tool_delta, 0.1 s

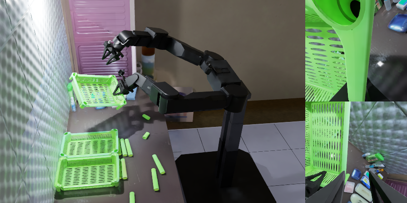R -260 817 1595, -68 71 -20, -60 -37 71, 41. L -215 1008 1552, -80 60 0, 45 59 67, 12. Base. Camera 1223, 0 56 83, 100 0 0

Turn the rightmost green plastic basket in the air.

R506492506503497505501 L505510502505500505488 B500500500
